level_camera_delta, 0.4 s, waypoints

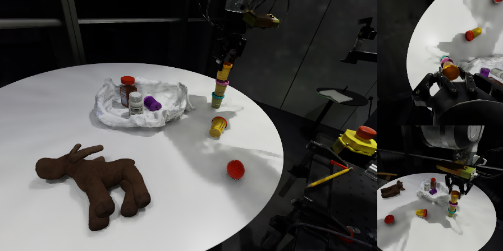R 156 188 654, 0 100 0, -77 0 -64, 51. Camera 351, 8 57 82, 99 -13 0

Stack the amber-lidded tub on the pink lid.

R503496500500500500460
